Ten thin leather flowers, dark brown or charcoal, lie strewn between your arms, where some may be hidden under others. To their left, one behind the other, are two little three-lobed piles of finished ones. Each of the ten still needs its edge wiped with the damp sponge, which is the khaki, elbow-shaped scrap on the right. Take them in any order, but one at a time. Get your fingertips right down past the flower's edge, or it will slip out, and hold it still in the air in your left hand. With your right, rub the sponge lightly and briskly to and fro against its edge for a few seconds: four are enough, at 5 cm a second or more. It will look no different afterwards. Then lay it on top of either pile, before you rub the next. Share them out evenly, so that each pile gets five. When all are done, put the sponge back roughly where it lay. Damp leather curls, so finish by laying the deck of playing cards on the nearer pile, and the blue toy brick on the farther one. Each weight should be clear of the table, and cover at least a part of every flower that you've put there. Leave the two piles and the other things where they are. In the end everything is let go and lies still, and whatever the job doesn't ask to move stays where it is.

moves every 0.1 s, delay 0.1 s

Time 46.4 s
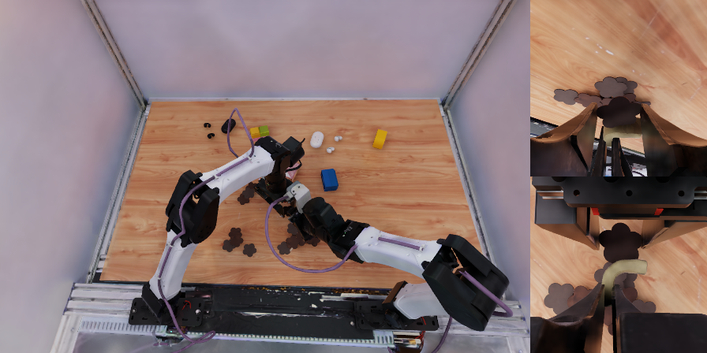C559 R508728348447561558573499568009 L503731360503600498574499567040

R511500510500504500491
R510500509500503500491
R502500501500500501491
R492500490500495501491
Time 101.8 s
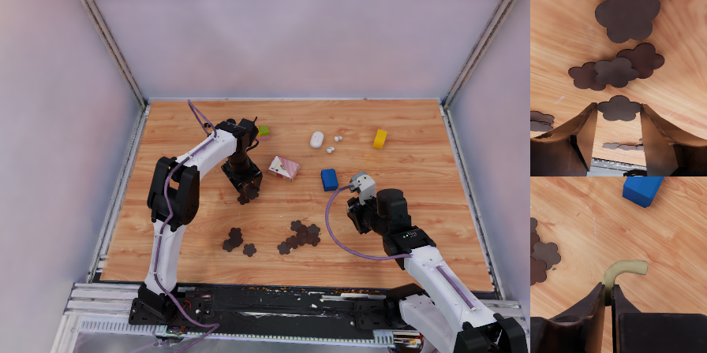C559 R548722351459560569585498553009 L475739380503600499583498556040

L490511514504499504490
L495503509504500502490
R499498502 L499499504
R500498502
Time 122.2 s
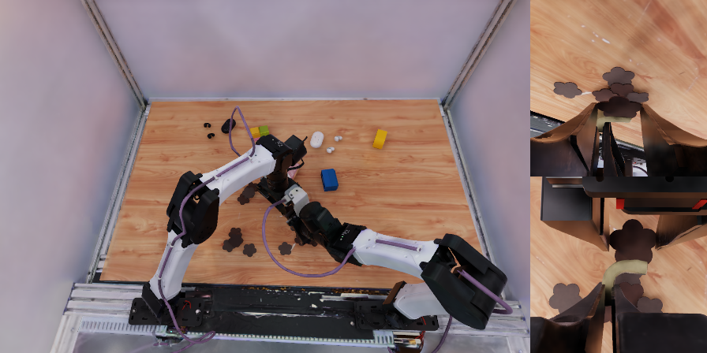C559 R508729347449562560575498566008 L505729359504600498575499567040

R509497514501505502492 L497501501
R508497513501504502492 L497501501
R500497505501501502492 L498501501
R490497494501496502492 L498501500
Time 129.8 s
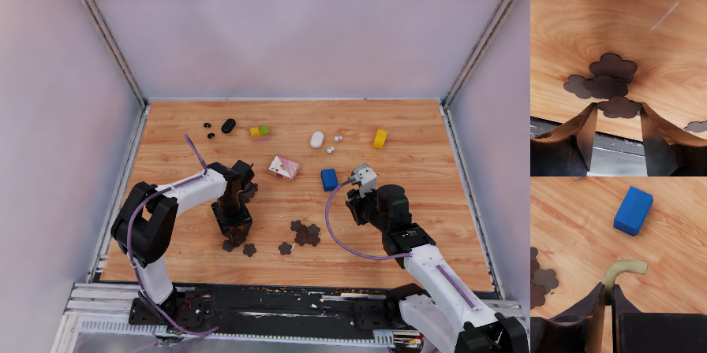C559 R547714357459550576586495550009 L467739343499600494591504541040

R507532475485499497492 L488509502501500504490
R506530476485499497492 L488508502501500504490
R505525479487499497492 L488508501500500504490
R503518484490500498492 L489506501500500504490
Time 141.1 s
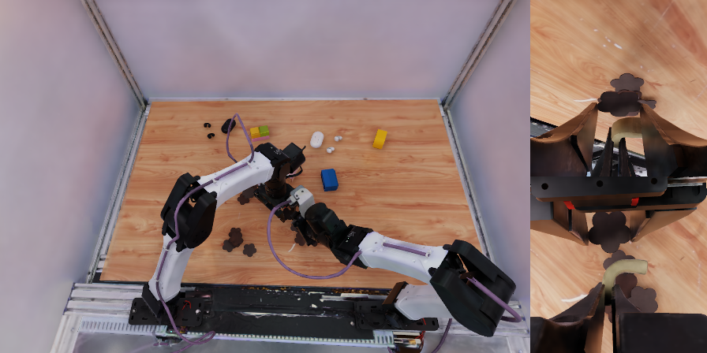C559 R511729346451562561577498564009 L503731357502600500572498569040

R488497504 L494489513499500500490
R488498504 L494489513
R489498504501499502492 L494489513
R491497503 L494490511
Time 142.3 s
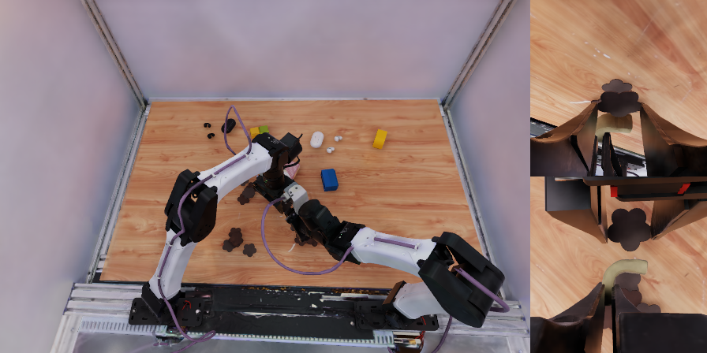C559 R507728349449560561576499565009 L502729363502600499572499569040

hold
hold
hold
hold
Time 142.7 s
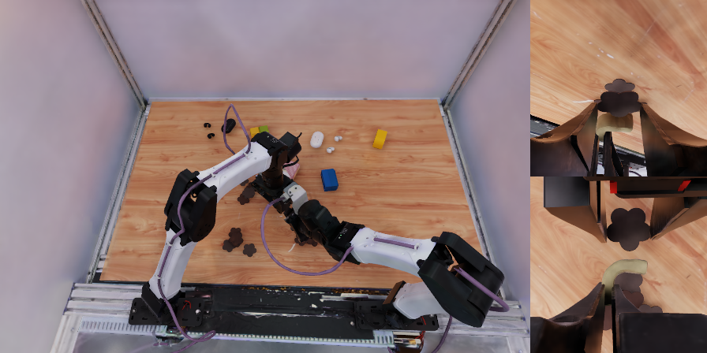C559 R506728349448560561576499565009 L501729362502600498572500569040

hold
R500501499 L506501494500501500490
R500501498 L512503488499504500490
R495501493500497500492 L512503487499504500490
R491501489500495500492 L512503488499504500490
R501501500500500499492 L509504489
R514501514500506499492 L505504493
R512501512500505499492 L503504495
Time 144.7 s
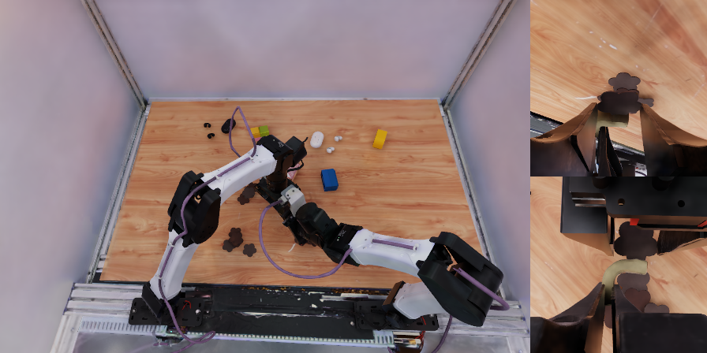C559 R505728347448561560575499566009 L503730359500600497575502566040

R503499504501501500492 L503499501
R495498495502498500492 L500499497
R491498491502496500492 L499499497
R501498502502501500492 L499499497
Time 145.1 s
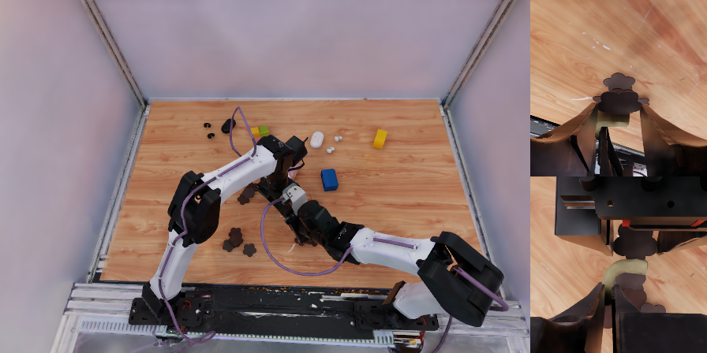C559 R506728348448561560575499566009 L504730360501600498575500566040

R513498515501505500492
R510498512501504501492 L502500501
R502498504501501501492 L502500501
R494498496502498500492 L499500497
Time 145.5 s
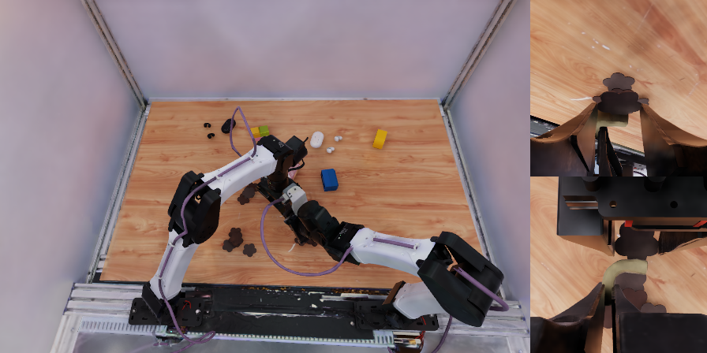C559 R506729348448561560576500566009 L505730360502600499575499566040

R490498491502496500492 L498500496
R501498502502501500492 L499500497
R513498515501506500492
R510498512501504501492 L502500501
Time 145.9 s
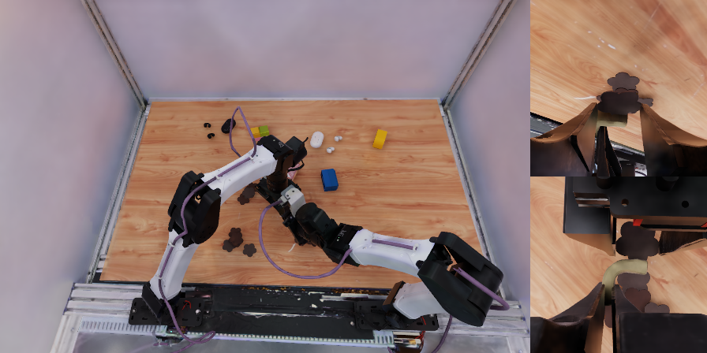C559 R505729347448561560575499566009 L504730359501600497575501566040

R502498504501501501492 L502500501
R495498496501498500492 L499500498
R490498491502496500492 L498500497
R501498503502501500492 L498500497
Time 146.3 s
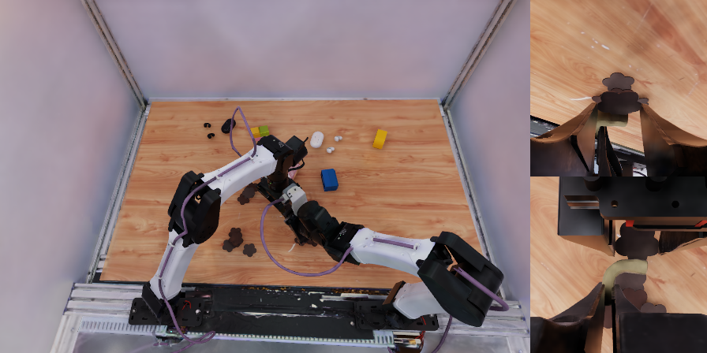C559 R506729347448561560575499566009 L504730360501600498575500566040

R513498515501505500492
R510498512501504501492 L502500501
R502498505501501501492
R495498496502498500492 L498500498
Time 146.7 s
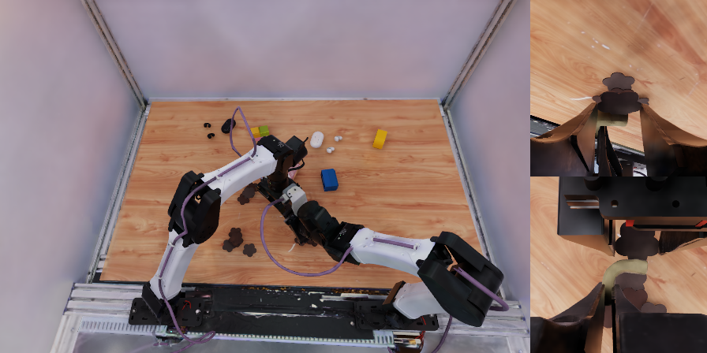C559 R506729348448561560576500565009 L505730360502600499575499566040

R490498491502496500492 L498500497
R501498503502501500492 L498500497
R512497516502506501492
R510497514501504501492 L502499503
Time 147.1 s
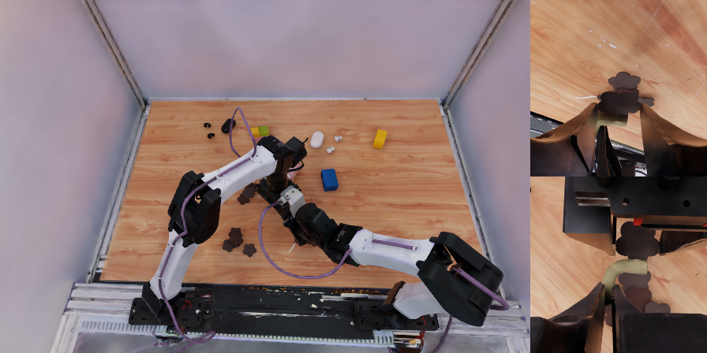C559 R505729346448561559575499567009 L504730359501600497575502566040

R502497506501501501492 L502499502
R495497497502498501492
R490497492502496501492 L498499498
R501497504502501500492 L498499499
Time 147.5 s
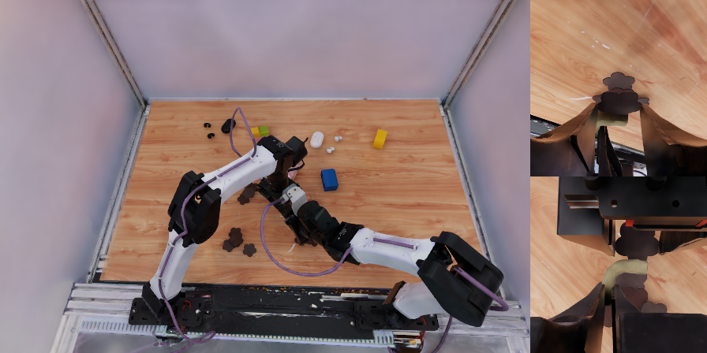C559 R506729347448562559575500566009 L504730359502600498575500566040

R512497516502506501492
R509497513502504501492 L502499502
R502497506502501501492 L502499502
R495497498502498500492
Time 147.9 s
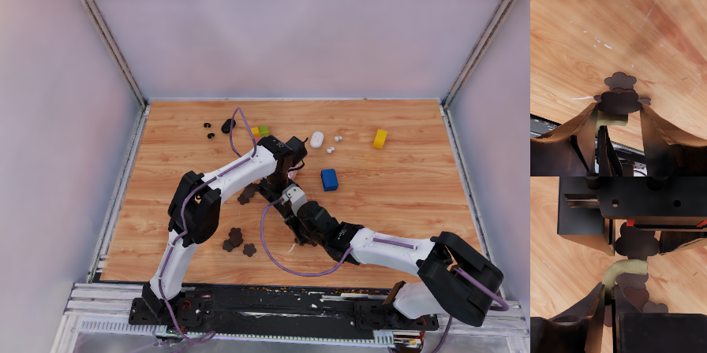C559 R506729347448562559575500566009 L504730360502600498575500566040

R491497493503496500492
R498497501503500500492
R504497508502502500492
R510497514502505501492 L503499503
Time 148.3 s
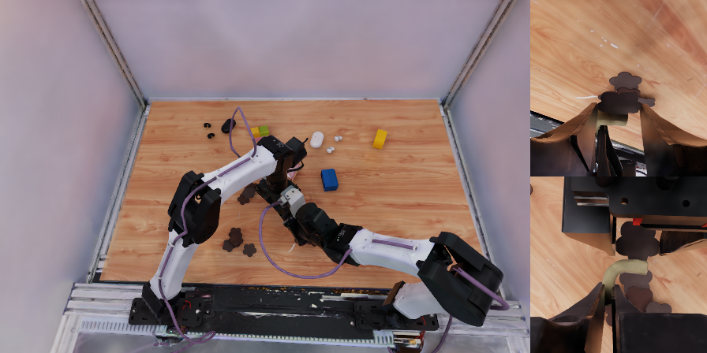C559 R505729346447562559574500567009 L503730358500600496575502566040

R512497516502506501492 L503499503
R512497516502506501492 L502499503
R508497512502504500492
R504497507503502500492 L499499499
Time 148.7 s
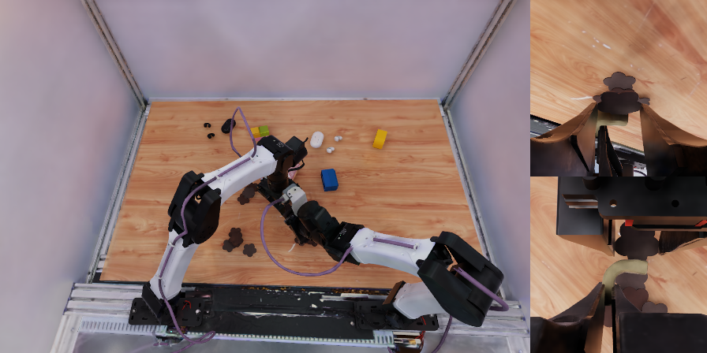C559 R506729347448562559575500566009 L505730360502600498575499566040

R501497504 L497499498
R499497502503500500492 L497499498
R499497502 L497499498
R500497503 L498499498
R501497504 L498499499
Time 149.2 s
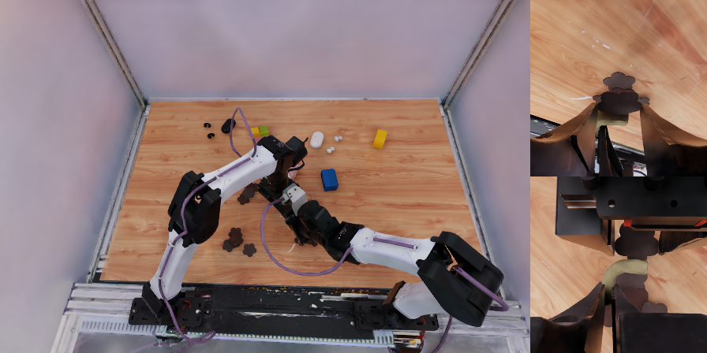C559 R506729347448562559575500566009 L504730360502600498575500566040

R502497505503501500492
R502497506503502500492
R502497506503502500492
R502497505
R502497505
R502497505
R502497505
R502498505
R501497504
R500498503
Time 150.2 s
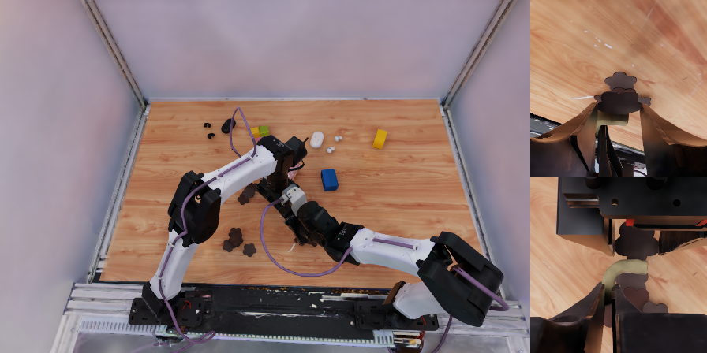C559 R506729347448561560575500566009 L504730359502600498575500566040

R500498502
R500498502
R500498502
R500498502
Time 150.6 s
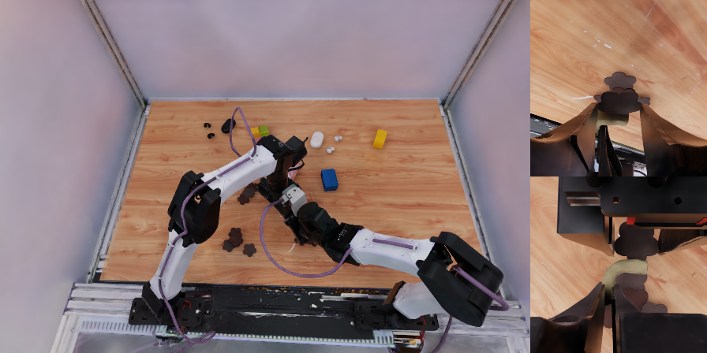C559 R506729347448561560576499566009 L504730360502600498575500566040

R511497502500501500492 L489501504501501500490
R522495503500503501492 L479501509501502500490
R536493504500504501492 L467502517501503500490
R544494500498504500492 L461503527503504500490
R542503490495501498492 L459503536505503500490
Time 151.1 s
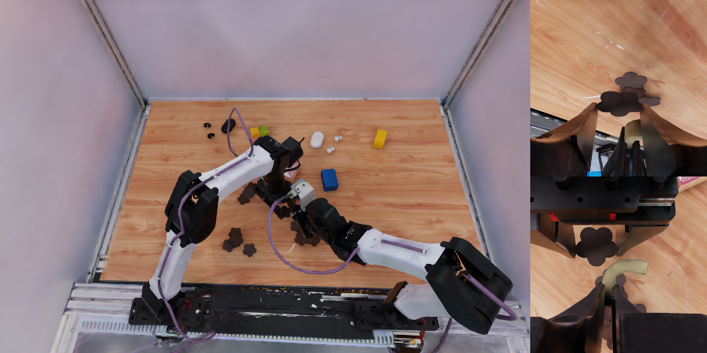C559 R514722354452553570581497558009 L500730359503600493577502564040

R541513482490498496492 L457504542507503501490
R542520477487496495492 L458505542508505501490
R542523475485495495492 L460505541508505501490
R541524473484495495492 L459508542508505501490
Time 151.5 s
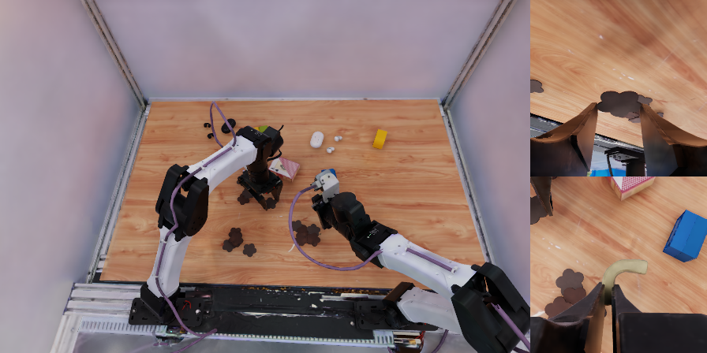C559 R527718357458548577586494551009 L490730366503600493578502563040

R536525470483493496492 L459510543508505501490
R531527469482492497492 L462512542508505502490
R521529468482491498492 L470512537508504502490
R514530467482491499492 L478518533508504502490
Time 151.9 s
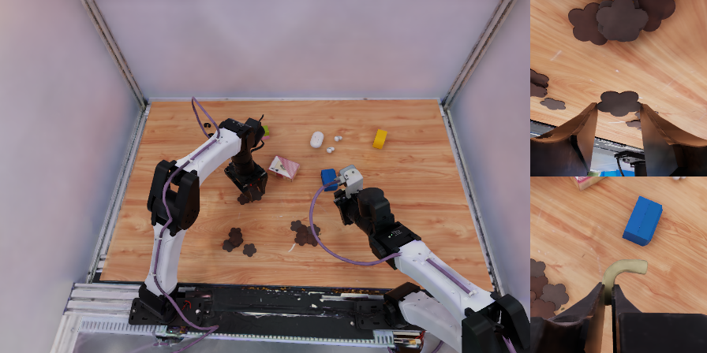C559 R543715359464549580589491545009 L479730374505600494580500560040

R508530467482490500492 L484525529508504503490
R506528468482491500492 L486529527507503503490
R505526470483492501492 L486530526507502503490
R501526470483492502492 L484530524506501504490
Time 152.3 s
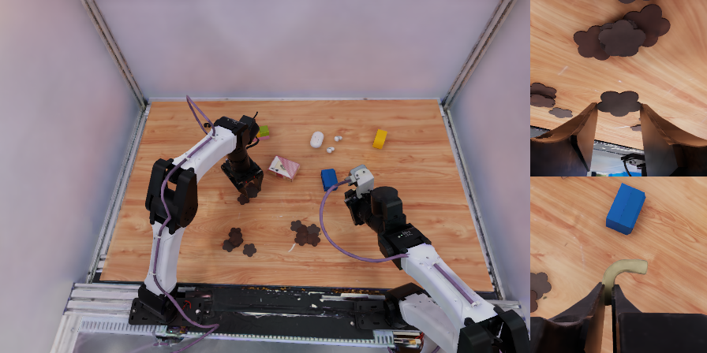C559 R549716358466551579589490545009 L477731376506600495582498557040

R499524471484492503492 L484529522506500504490
R495524471484491503492 L485527521505499504490
R491524472484491503492 L486528519505499504490
R488524472484491504492 L487529518505499504490
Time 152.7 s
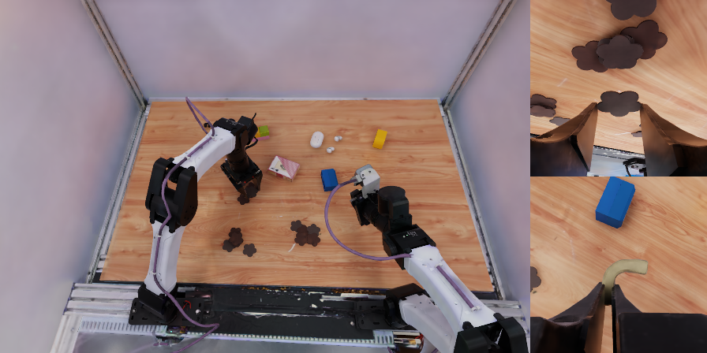C559 R551716358467552579589489544009 L476733378506600496583497556040

R487524472484491504492 L487527517505499505490
R488523473485491504492 L487526517504499505490
R488523473485492504492 L488525518505498504490
R489522474485492504492 L488524517505498504490
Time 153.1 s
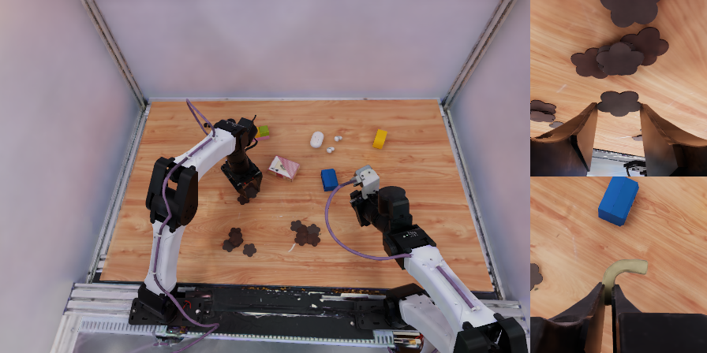C559 R550717357465553577588491547009 L476735378506600496583497556040

R491520477487494503492 L488523518505498504490
R493517480489495502492 L487521517505498504490
R496513485491497502492 L487520517505498504490
R498508490494499501492 L487520517504498505490
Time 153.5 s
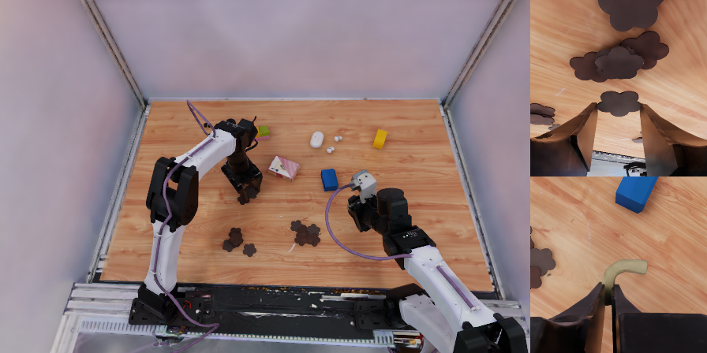C559 R549721352460559570586497552009 L476736378506600496583497556040

R499504495 L487519517504498505490
L488517515504499504490
L492512513504499503490
R502498502 L496505509504500502490
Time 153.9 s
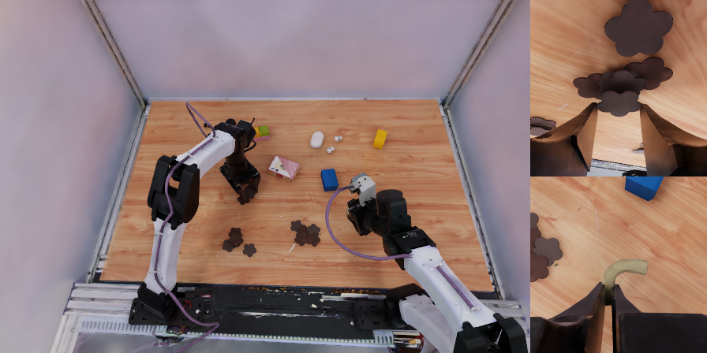C559 R548722350459561568585500552009 L474740380504600497582499557040

R502499502 L500500505
R501499502
R500499502 L501499499
R501499502 L502499498
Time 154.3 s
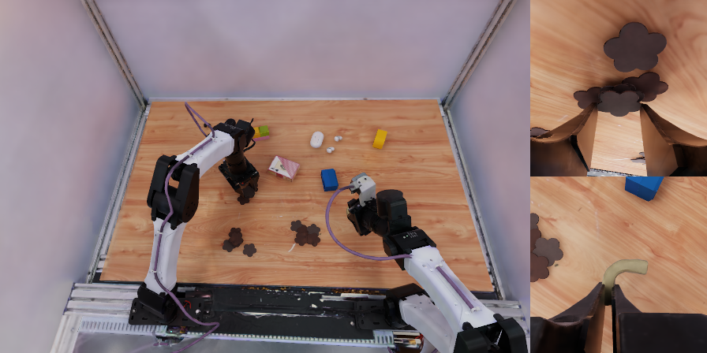C559 R548722350459561568586500552009 L473741382502600500582498557040

R502499502 L502499498
R502499502 L502499498
R501499502 L501499498
R501499502
R501499502
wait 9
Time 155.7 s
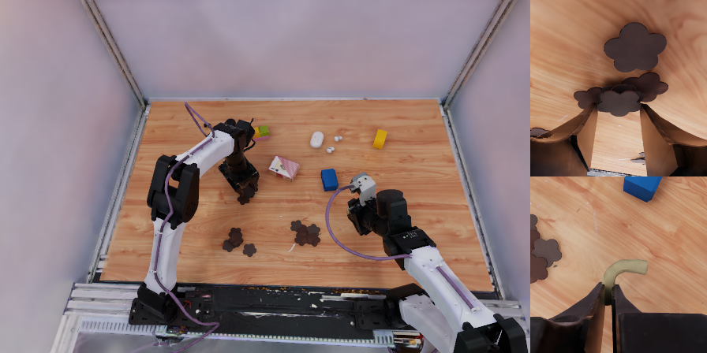C559 R548722351459561569586499551009 L473741382502600501582498557040

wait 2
L500488500
L500476500
R488501498500498500492 L503468499
R477503495500496500492 L506462498
R464505493500495500492 L515467490500497499490
R456506491500496501492 L524473481500496499490
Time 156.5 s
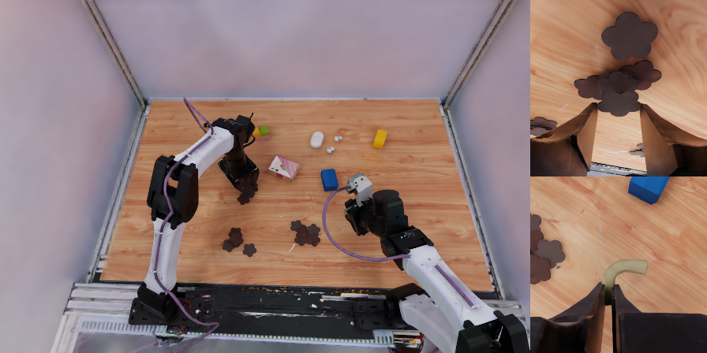C559 R545722350458561567584498554009 L473737383502600500582498557040

R461507492500499502492 L529476477500495499490
R463507494500501502492 L535476475501494498490
R464507496500502502492 L535478474501493497490
R463507496500502502492 L532481475501491497490
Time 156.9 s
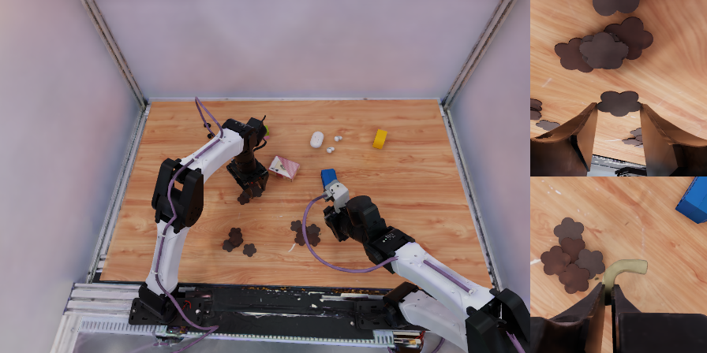C559 R530725346452562563579498562008 L483733377502600500581498559040

R460504497501501502492 L532484474500491497490
R461498501502502504492 L531485476500491497490
R463493504503502504492 L529485480500492497490
R466488507504502505492 L525485482501493497490
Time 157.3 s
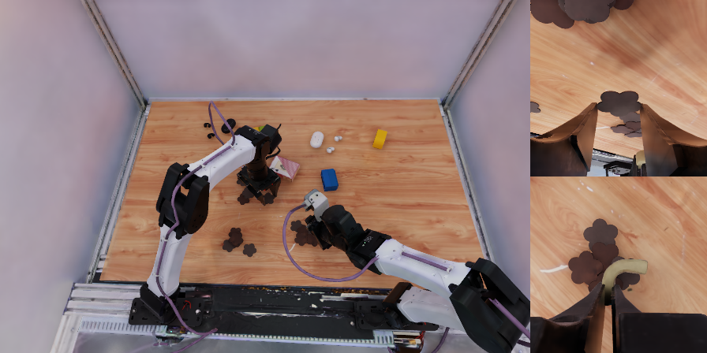C559 R520731343452565559576498565009 L491733370502600499578499563040

R475485509504503506492 L517485488501494497490
R479486511504502505492 L514485490501494497490
R482488512503502505492 L513485491501495497490
R481489511503501504492 L513485491501495497490
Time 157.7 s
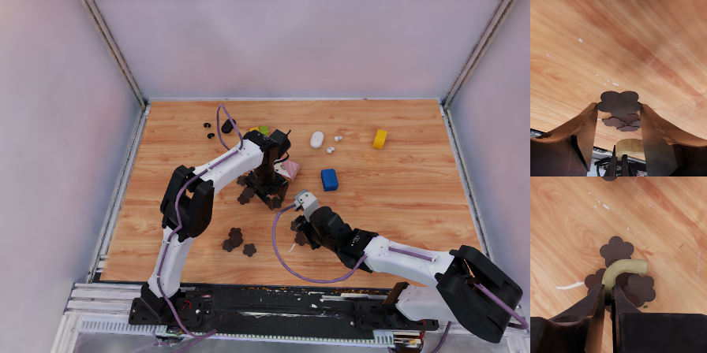C559 R514730344451563560576498565009 L495733367502600499575499566040

R482489510502500504492 L514485490501496497490
R482489509502500504492 L513485491501496497490
R483488509502500504492 L512485492501497496490
R483489508502499504492 L512485492501497496490
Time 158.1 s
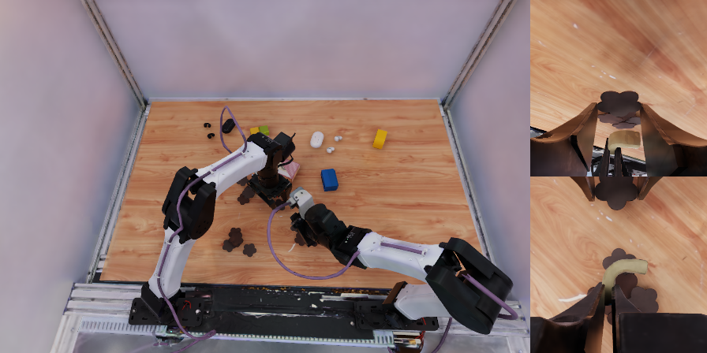C559 R511730346450562560576497565009 L498733365502600499573499568040

R483490506502499503492 L511485492501497496490
R485490505502499503492 L510485494502497497490
R487490503501499503492 L508485495502498497490
R490489503501500503492 L506485497502498497490
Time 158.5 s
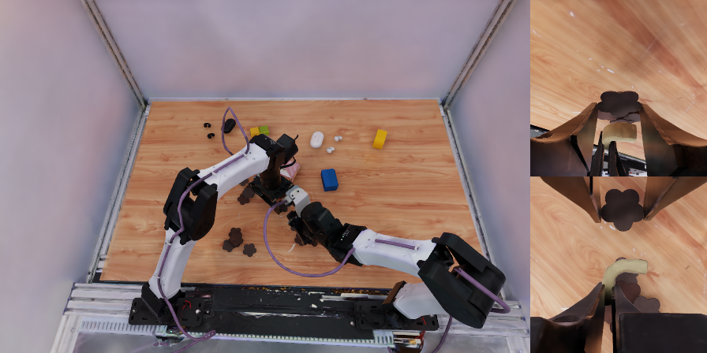C559 R509731347450562560575498566009 L500733364502600498572500569040

R492489503501500503492 L505485498502499497490
R492490503501500503492 L504485498502499497490
R493491502501500503492 L504485498502499497490
R493492501 L504486498502499497490
